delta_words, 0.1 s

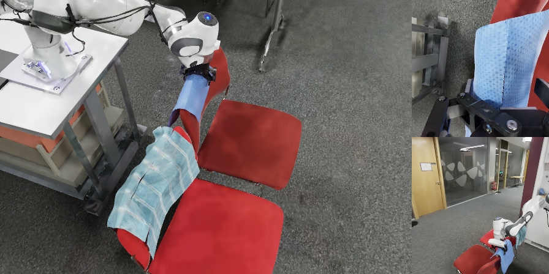R -36 970 1008, -12 98 14, 98 14 -15, 88. Camera 1705, 0 80 60, 100 0 0

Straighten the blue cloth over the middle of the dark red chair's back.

R left 2 up 11 away 6 tipaway 2 ccw 2 tipleft 1
